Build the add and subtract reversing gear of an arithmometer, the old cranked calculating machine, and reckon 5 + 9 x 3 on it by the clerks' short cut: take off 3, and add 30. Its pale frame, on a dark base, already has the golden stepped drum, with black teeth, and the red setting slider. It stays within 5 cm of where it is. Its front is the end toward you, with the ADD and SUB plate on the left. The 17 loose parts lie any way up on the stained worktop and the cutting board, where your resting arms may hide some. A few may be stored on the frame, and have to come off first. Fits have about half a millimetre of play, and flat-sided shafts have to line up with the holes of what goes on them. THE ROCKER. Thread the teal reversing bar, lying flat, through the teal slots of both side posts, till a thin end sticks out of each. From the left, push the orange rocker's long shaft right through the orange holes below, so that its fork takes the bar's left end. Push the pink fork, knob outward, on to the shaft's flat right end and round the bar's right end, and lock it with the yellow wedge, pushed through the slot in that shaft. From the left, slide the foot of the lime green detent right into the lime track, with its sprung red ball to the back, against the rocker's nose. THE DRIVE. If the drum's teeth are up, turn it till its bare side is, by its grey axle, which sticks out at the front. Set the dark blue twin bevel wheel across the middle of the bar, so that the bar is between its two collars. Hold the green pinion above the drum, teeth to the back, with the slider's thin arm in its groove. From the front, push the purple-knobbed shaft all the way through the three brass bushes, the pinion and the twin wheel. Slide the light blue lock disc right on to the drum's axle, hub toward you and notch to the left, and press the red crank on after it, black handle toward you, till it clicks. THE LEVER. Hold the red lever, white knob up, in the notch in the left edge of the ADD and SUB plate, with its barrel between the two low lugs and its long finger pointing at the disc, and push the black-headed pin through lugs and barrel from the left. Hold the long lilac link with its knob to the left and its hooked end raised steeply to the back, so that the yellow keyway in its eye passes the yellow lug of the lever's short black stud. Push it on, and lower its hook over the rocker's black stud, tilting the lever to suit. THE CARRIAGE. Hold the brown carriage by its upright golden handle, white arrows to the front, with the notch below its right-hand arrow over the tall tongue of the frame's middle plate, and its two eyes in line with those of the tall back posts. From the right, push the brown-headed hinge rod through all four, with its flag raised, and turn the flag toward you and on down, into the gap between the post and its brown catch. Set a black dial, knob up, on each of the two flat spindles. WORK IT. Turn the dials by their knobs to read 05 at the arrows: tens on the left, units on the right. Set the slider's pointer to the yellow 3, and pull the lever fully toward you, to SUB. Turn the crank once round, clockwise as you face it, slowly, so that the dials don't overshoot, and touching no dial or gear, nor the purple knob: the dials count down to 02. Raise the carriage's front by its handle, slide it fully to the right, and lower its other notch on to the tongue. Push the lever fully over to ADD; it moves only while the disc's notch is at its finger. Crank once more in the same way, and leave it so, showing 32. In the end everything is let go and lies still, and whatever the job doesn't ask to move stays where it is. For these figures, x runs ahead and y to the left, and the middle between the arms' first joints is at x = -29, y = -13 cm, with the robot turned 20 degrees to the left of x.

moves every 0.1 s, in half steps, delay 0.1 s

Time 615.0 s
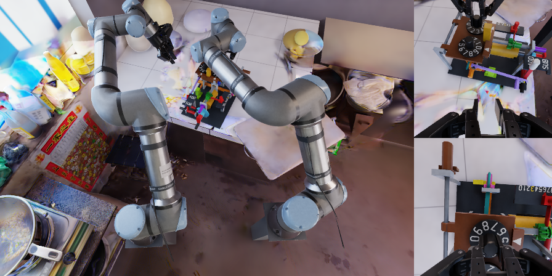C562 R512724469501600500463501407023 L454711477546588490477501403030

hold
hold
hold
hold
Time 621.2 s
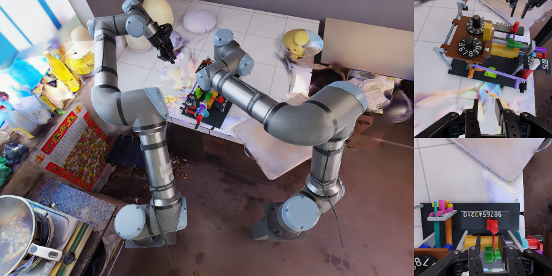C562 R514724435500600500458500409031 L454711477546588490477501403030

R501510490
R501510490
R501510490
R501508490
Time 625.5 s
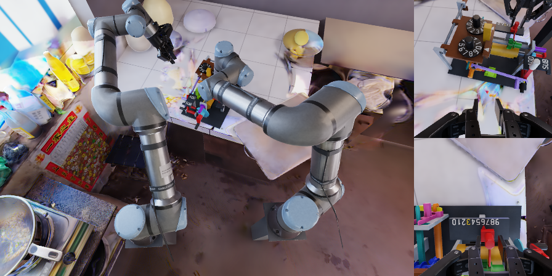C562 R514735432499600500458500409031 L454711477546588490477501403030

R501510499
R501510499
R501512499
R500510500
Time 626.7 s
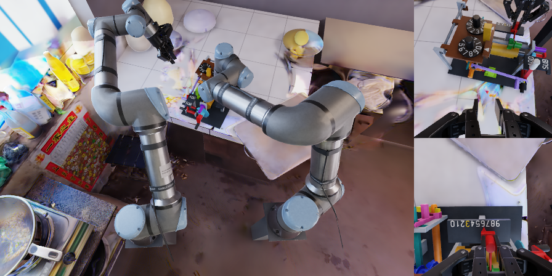C562 R514737432499600500457500410017 L454711477546588490477501403030

R500500500500500500483
R500500500500500500483
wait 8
R503500505
R505500510
R506500514
R508500515
R508500515
R508500515
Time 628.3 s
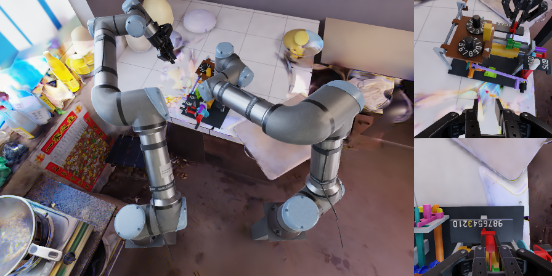C562 R514737433499600500457500410017 L454711477546588490477501403030

R506500514
R506500514
R505500512
R506500511
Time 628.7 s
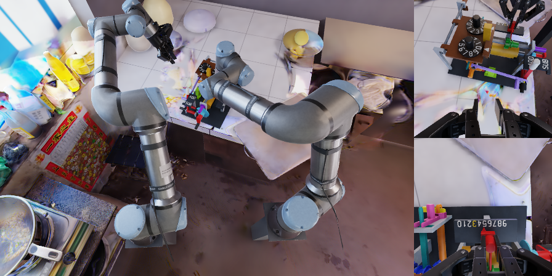C562 R515737435499600500457500410017 L454711477546588490477501403030

R505500510
R505500510
R505500510
R505500507
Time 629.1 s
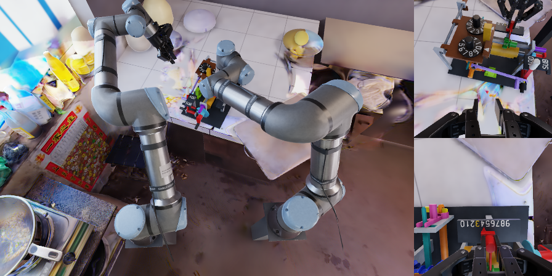C562 R516737436499600500457500410017 L454711477546588490477501403030

R505500507
R503500505
R505500507
R503500508
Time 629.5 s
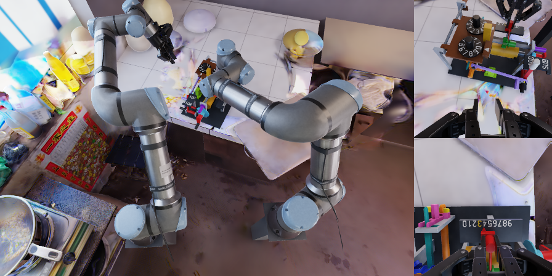C562 R516737437499600501457500410017 L454711477546588490477501403030

R503500508
R503500508
R503500508
R503500505
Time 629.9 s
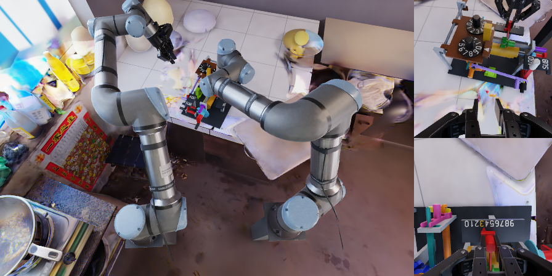C562 R517737438499600500457500410017 L454711477546588490477501403030

R503500505
hold
hold
hold
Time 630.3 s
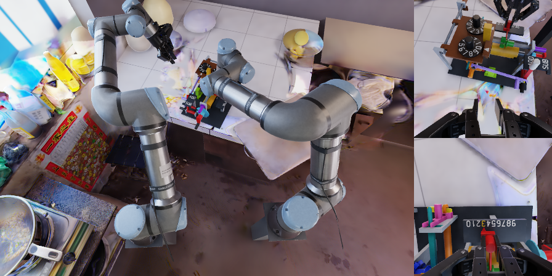C562 R517737438499600500457500410017 L454711477546588490477501403030

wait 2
R500500500499498499514
R500500500499498499510
R500500500499498499510
R500500500500500500510
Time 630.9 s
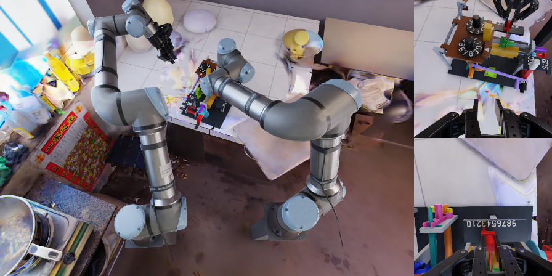C562 R517737439499600500457500410017 L454711477546588490477501403030

R500500500500500500509
hold
hold
hold
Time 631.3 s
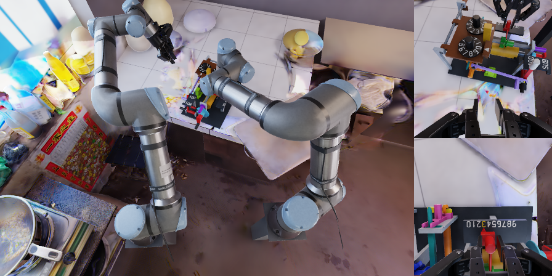C562 R517737439500600500457500410027 L454711477546588490477501403030

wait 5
R500486500
R500476500
R500464500
R500460500
R500456500
R500456500
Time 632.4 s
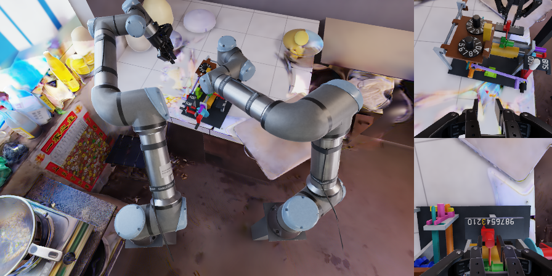C562 R517733439499600500457500410027 L454711477546588490477501403030

R500454500
R500456500
R500466500
R500478500
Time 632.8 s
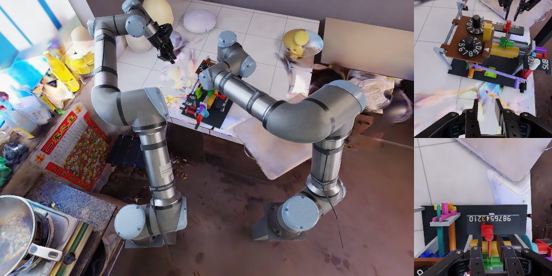C562 R517728439499600500457500410027 L454711477546588490477501403030

R501488499
R501494499
hold
hold
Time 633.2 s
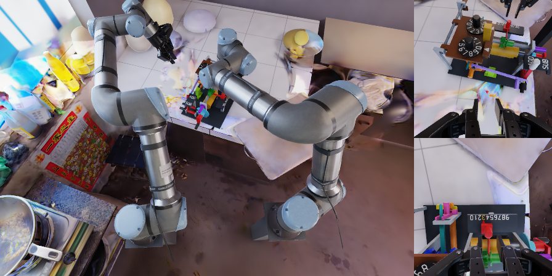C562 R517725438499600500457500410027 L454711477546588490477501403030

hold
L500498497
L499498489
L503498476503504497500
L503498460505506497500
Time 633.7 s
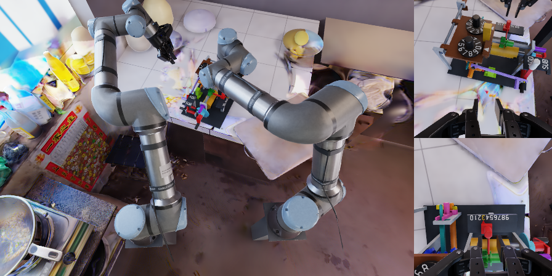C562 R517725438499600500457500410027 L454711476546588489477501403030

L505498440507510495500
L508502419511512494500
L511506400511516494500
L515512380514516494500
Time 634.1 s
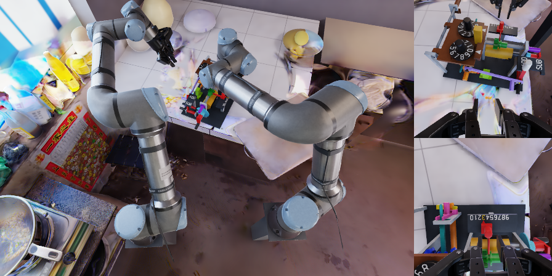C562 R517725438499600500457500410027 L455711470547588490473503404030

L519520364515518492500
L522526351515518492500
L525532343515518492500
L527538340514516494500
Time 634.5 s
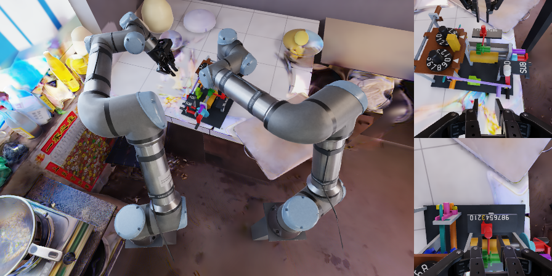C562 R517725438499600500457500410027 L457714455549587491466510406030

L528540345514516494500
L527538358511514494500
L524534380510512495500
L519526410507508495500
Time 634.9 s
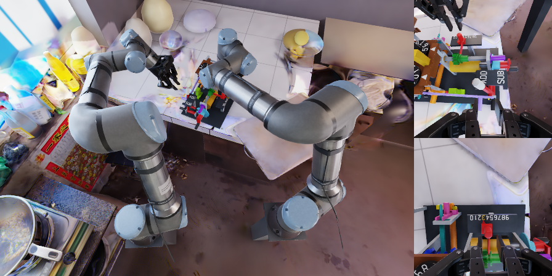C562 R517725438499600500457500410027 L460718436551586493461516409030

L512516441505506497500
L506510466
L502504483
L499502492
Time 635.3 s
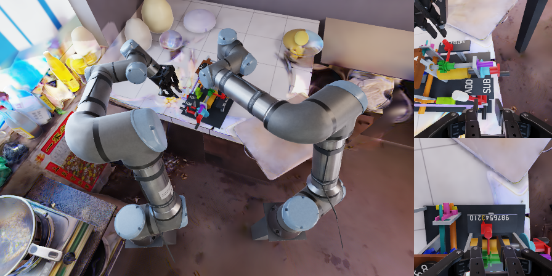C562 R517726438500600500457500410027 L462721428552585493458518411030

hold
hold
hold
hold
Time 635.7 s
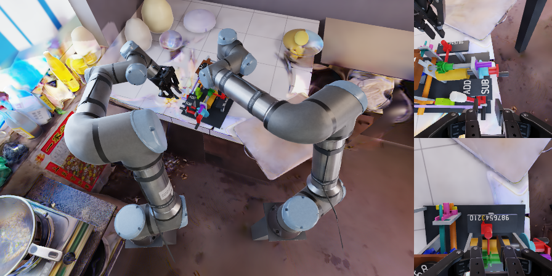C562 R517726438500600500457500410027 L462721427552585493458519411030

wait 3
L508502509492500503500
L514506518485500508500
L519510527478500510500
L520512529477500511500
L522514530475500513500
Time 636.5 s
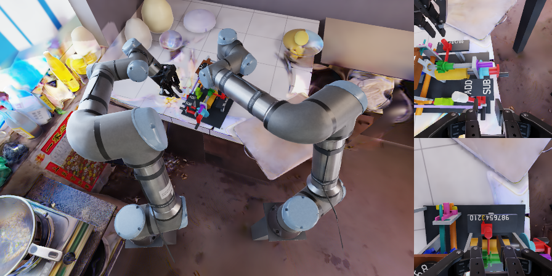C562 R517726438500600500457500410027 L462721428551586491458515411030

L523514531475500513500
L523514531474500511500
L522514530474500511500
L517512523481500510500
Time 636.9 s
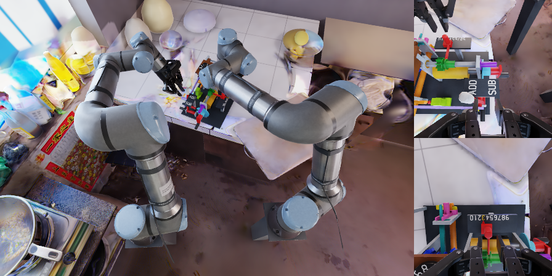C562 R517726438500600500457500410027 L465722432546587481457503410030

L515510522482500508500
L515510519485500508500
L517510520483500507500
L521510521485500505500
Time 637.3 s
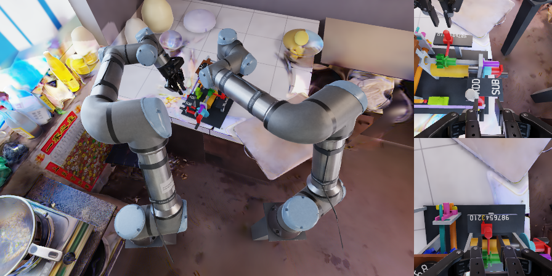C562 R517726438500600500457500410027 L466724435542587474458493410029

L525510523485500505500
L530512521486500504500
L528512520488500505500
L526514513489500503500
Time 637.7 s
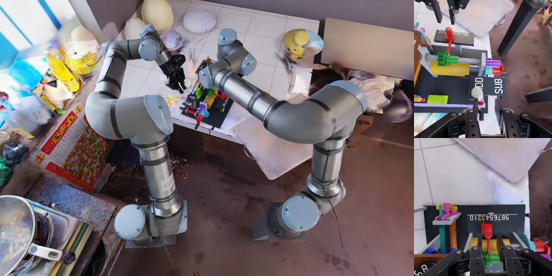C562 R517725438500600500457500410027 L467724437540586469458487410030

L524514506492502503500
L514514502493502502500
L509514502
L510512501496500502500
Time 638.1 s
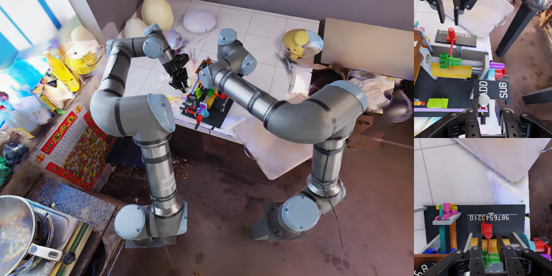C562 R517725438499600500457500410027 L470725438539585466458483411030

L508512499
L508510499
L506510500
L506510500
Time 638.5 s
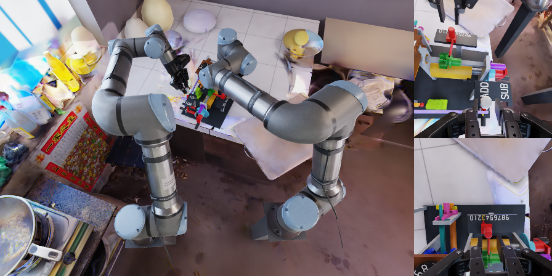C562 R517725438499600500457500410027 L471727438539585465458482411030

L504510498
L504512498
L504512496
L504512496
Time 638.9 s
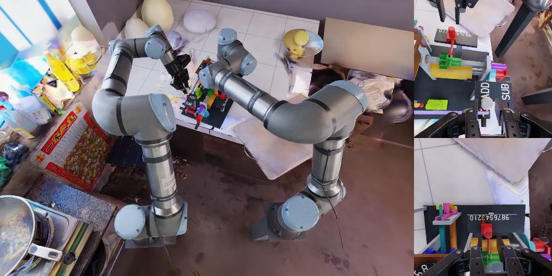C562 R517725438499600500457500410027 L471727438539585465458482411030

L504512496
L505510497
L505510497
L505508497
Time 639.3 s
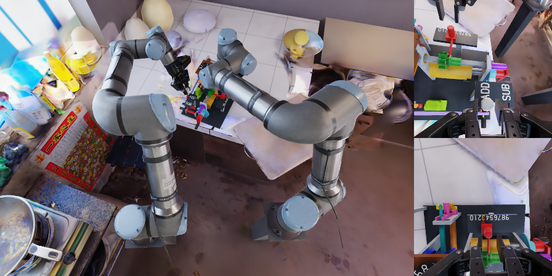C562 R517725438499600500457500410027 L471728438539585465458482411030

L504506498
L503506497
L501504499499500501471
L501504499499500501471
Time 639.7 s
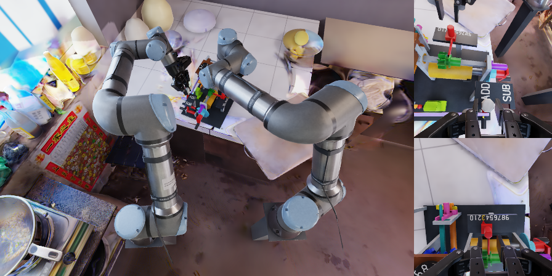C562 R517725438499600500457500410027 L472729438539585465458482411030

L501502499499500501471
hold
L500502500497500500483
L500502500499500499483
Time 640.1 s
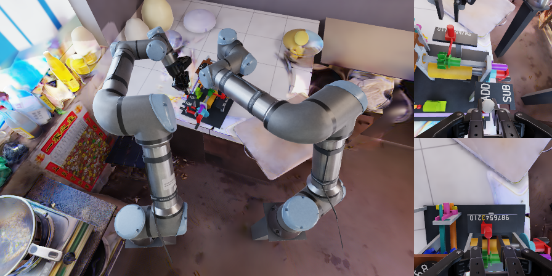C562 R517725438499600500457500410027 L472729438538585464458481411017

L500502500499500499483
hold
hold
hold
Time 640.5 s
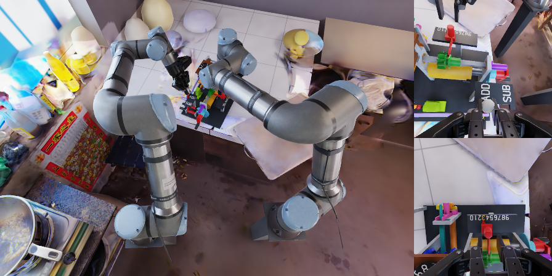C562 R517725438499600500457500410027 L472729438538585464458481411017

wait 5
L497500492507500498490
L492498485514500494490
L489498477521500492490
L487498472525500490490
L489498477521500492490
L489500477519500490490
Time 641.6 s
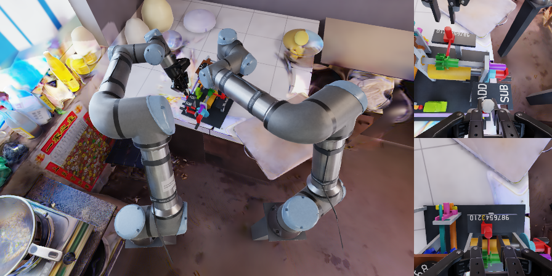C562 R517725438499600500457500410027 L471729436541586470458488410017

L489500477519500490490
L490500478518500492490
L490500478518500492490
L490502478518500492490
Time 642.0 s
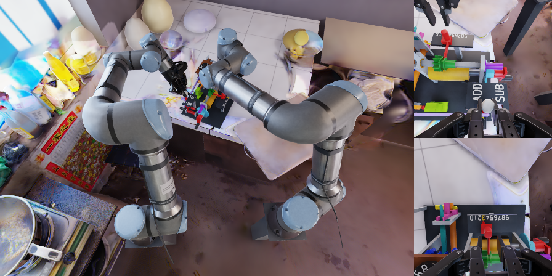C562 R517725438499600500457500410027 L470728433544587477458497409018

L490502481515500492490
L492502482514500494490
L492502485514500494490
L492502485512500495490
